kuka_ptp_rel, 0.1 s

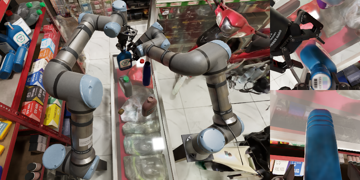R joints -65 -135 -75 -53 140 99, 662 -8 110, -25 73 -64, -95 -32 0, 88. L joints -110 -126 -57 -86 91 100, 655 14 220, 1 2 -100, -87 50 0, 38. Camera -113 -11 1025, 47 -3 -88, -9 -100 -2

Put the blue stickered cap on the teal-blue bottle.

R: GRIP(87.5)
L: PTP_REL {A1 0.00, A2 -0.02, A3 -0.13, A4 0.16, A5 0.00, A6 0.00}
L: GRIP(0.0)
